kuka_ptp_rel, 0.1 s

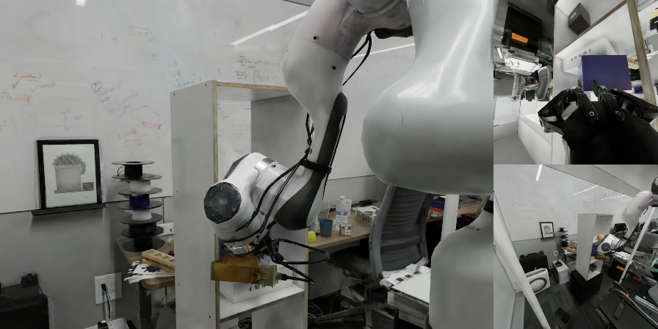R joints -36 31 39 -138 -125 120 150, 560 -68 -131, 60 -56 -57, 69 72 1, 30. Camera -154 366 184, 86 -49 -10, -50 -87 0

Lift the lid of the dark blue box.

PTP_REL {A1 -0.23, A2 0.46, A3 -0.30, A4 0.80, A5 -0.39, A6 0.42, A7 -0.41}
GRIP(29.9)
